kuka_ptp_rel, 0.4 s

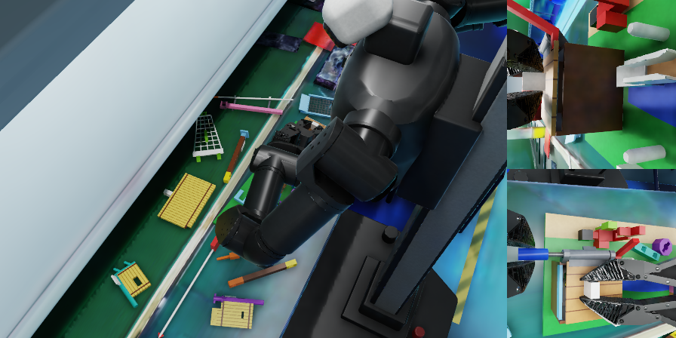R joints 62 -50 -23 -133 9 11 57, 153 -270 89, 5 49 -87, 99 -10 0, 14. L joints -32 28 -81 -106 -158 -23 20, 205 -199 93, -9 -86 -51, 99 -11 1, 20. Camera -68 731 1265, 26 -50 -83, -89 -46 0

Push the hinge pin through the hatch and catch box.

R: PTP_REL {A1 -0.38, A2 -0.06, A3 0.70, A4 -0.52, A5 0.25, A6 0.74, A7 -0.18}
R: GRIP(0.0)
L: GRIP(8.4)
